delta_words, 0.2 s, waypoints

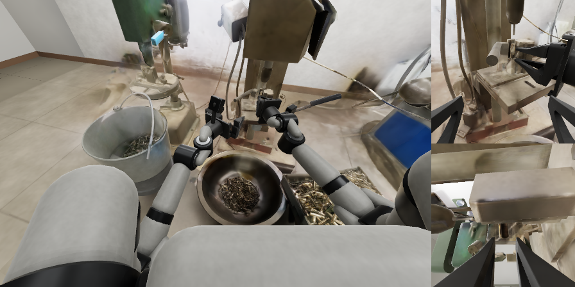R 183 354 591, -22 -1 98, -7 100 0, 21. L 63 359 499, 64 -1 77, 77 -1 -64, 89. Base. Camera 876, 1 72 70, 100 -1 0

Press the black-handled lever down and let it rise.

R right 8 up 3 near 19 tipaway 0 open 2 L left 1 near 1 B500500500
